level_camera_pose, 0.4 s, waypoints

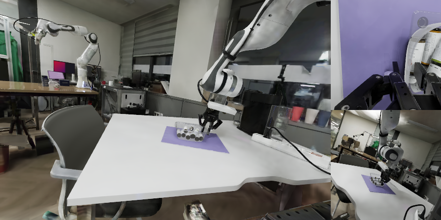R 256 242 723, -15 99 1, -99 -15 6, 30. Camera 287, 2 20 98, 99 -12 0
R564560431485599501401485506030

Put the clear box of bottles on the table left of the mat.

R564560431486599501401486507027
